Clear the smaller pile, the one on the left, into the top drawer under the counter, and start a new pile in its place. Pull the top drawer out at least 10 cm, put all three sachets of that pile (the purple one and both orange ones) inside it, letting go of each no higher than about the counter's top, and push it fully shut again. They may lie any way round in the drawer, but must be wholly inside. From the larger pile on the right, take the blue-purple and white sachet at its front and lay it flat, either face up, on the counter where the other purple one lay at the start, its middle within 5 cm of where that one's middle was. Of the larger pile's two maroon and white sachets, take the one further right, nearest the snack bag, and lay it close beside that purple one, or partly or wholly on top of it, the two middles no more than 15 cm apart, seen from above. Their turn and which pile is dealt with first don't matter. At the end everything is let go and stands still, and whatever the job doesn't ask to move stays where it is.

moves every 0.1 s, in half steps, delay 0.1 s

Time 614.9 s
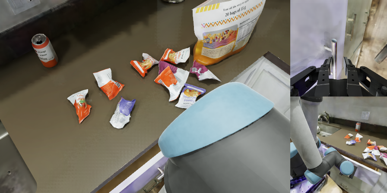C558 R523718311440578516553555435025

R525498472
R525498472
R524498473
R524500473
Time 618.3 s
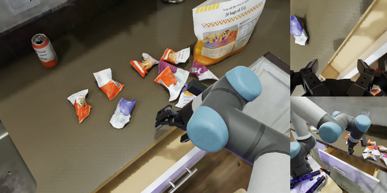C558 R513672326456590498587542476081

R414484655515420465500
R380488666517416464500
R346492663521418465500
R327496648522424467500
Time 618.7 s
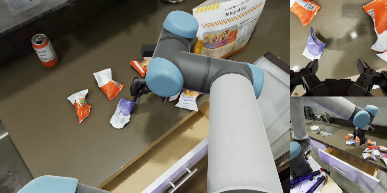C558 R493669357483598491593519533081

R325498619520434474500
R349498585515448479500
R397500549511468487500
R452502522507486494500
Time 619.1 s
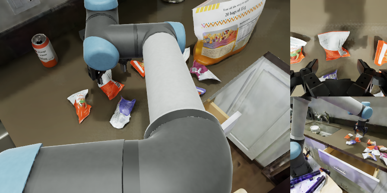C558 R465668374500600499577501564081

R490502507
hold
hold
hold
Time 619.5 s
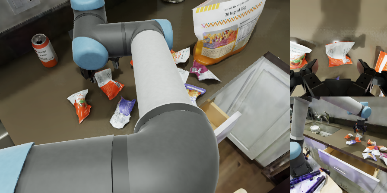C558 R464668375500600500576500565081

hold
R502512499500496500500
R504524499500492500500
R505534496500490500500
R506536498498490501500
R503532497498490501500
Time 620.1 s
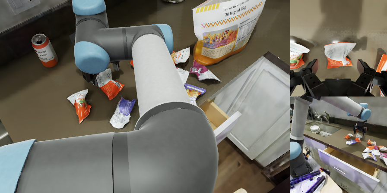C558 R464673375500600500573500569081

R504532499
R501532498
R502536499
R499536498
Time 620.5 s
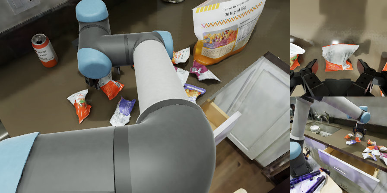C558 R465678375500600500570500571081

R499534498
R501522498500500500460
R501510498500500500460
R499502498500500500460
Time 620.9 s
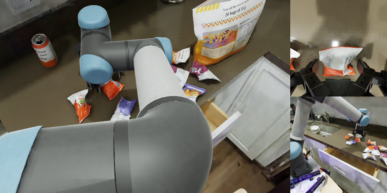C558 R465682375500600500570500571063

R499500498500502500460
R499500498500502500460
R499500498500500500460
R499500498500500500460
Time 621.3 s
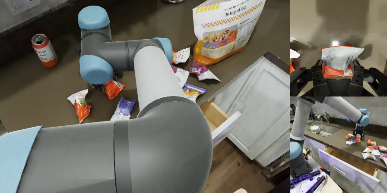C558 R465682375500600500571500571051

hold
R499478498
R501456498
R517432485500508500490
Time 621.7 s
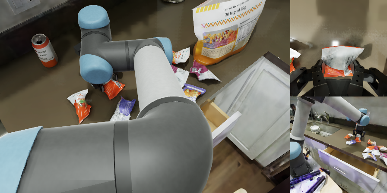C558 R465679374500600500571500571051

R532424474500516500490
R551424459500528500490
R559430452500534500490
R556444453500532500490
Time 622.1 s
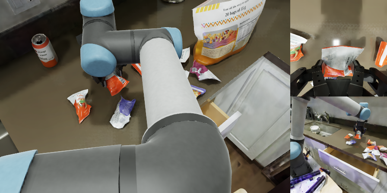C558 R472667368500600500580500560051

R546454462500524500490
R525476478500512500490
R512488490
hold
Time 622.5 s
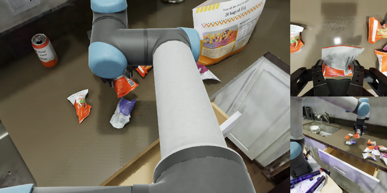C558 R478661364500600500586500551051

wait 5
R507502496500506500490
R526508489500516500490
R556516478500534500490
R582526467500550500490
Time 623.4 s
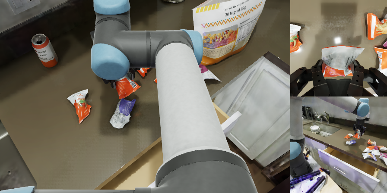C558 R482663362500600500590500543051

R603534453500564500490
R614540439500574500490
R619544428502582499490
R616546418502586499490
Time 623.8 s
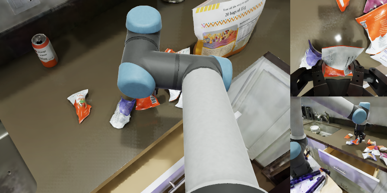C558 R502669351500600499600500499051

R608548410500586500490
R596548405500584500490
R582546407500580500490
R567542413502572499490
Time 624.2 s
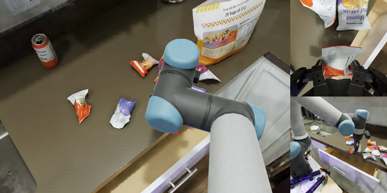C558 R520678334500600500586500448051

R552536427500562500490
R536528442500546500490
R521516465500528500490
R508506485502512499490
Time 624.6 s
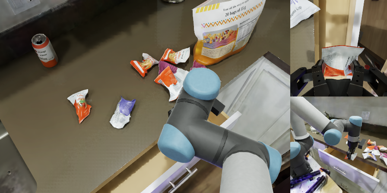C558 R528684323499600500565500424051

hold
hold
hold
hold
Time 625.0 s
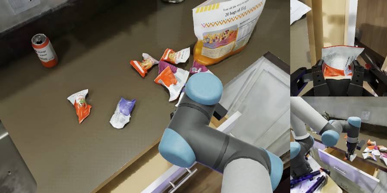C558 R528684323500600500564500423051

R500514500
R500526500
R500528500
R500528500
R500530500
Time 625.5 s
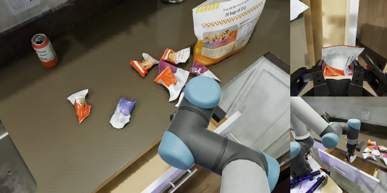C558 R528688323500600501564501423051

R498530499
R498516499498500501523
R499506498498500501523
R500502500498500501523
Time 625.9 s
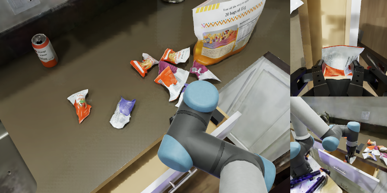C558 R528691322500600500564500423057

R500502500500500500516
R498482501
R498462501
R485438506500492500500
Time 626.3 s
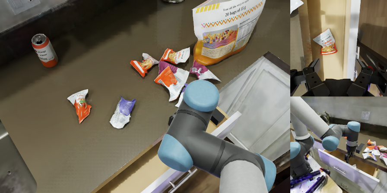C558 R528688322500600500563500423073

R470430512500486500500
R459440518500480500500
R457454518500482500500
R472478512500488500500
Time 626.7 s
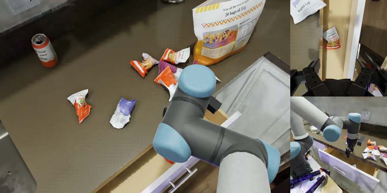C558 R522678325500600500571500429073

R487488506
hold
hold
R492496508500492500500
R469490529500476500500
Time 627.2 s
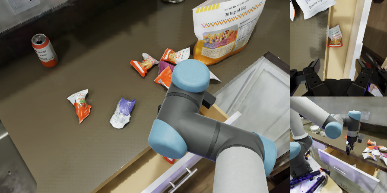C558 R520677326500600500573500431073

R433482558500452500500
R394476581500430500500
R356474594500412500500
R323476595500402500500
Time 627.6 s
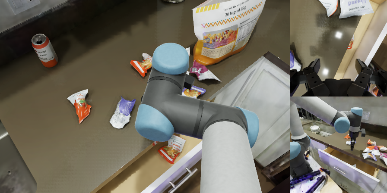C558 R504672339500600500593500464073

R296480588500396500500
R282484569499398498500
R283488548499404498500
R302494526498416499500
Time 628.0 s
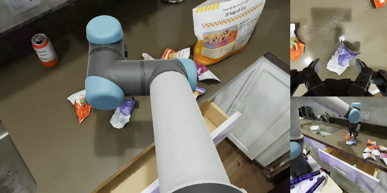C558 R471669351500600500598500520073

R341498511498434501500
R397502502498458501500
R454502498500482500500
R487504499
